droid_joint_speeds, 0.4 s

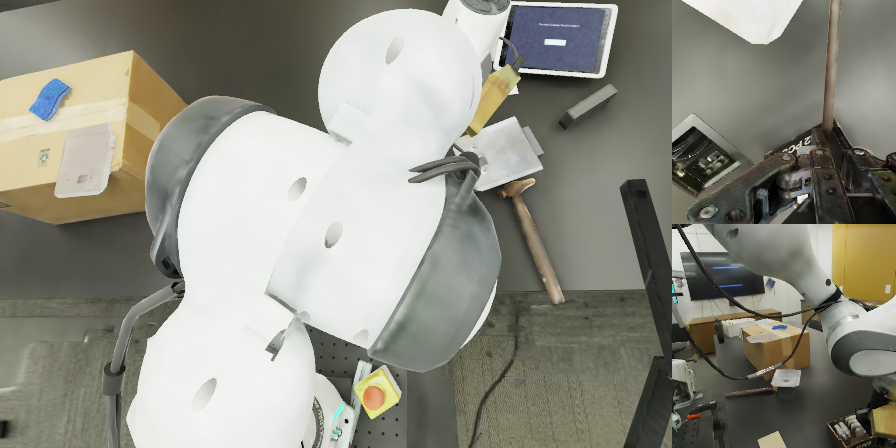R joints -41 36 16 -107 2 142 -81, 589 -248 219, 7 17 -98, -79 61 5, 10. Camera 147 -203 954, 28 20 -94, 3 -98 -20

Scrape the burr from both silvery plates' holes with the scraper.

[0.47, -0.12, -0.37, -0.19, -0.29, 0.07, 1.05, 1.00]
